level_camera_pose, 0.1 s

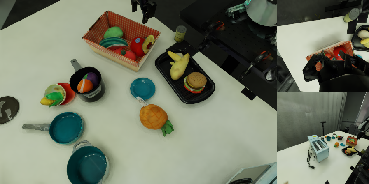R 4 508 594, -7 100 3, 57 7 -82, 69. Camera 650, 0 89 45, 100 0 0
R501627398493600503557507418069

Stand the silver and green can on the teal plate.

R516627399495600503560505420068
